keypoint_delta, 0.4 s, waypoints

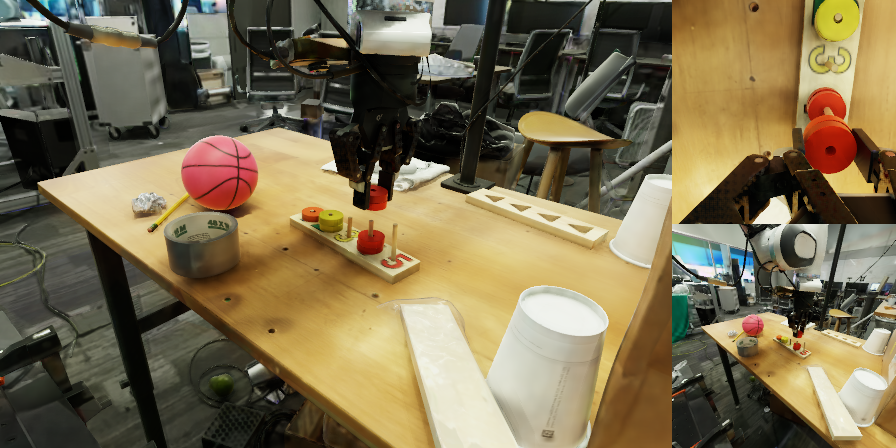R 50 210 508, -3 100 0, 72 2 69, 36. Camera 305, 1 44 90, 100 -2 0

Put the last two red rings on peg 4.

R499520508534502525483499475
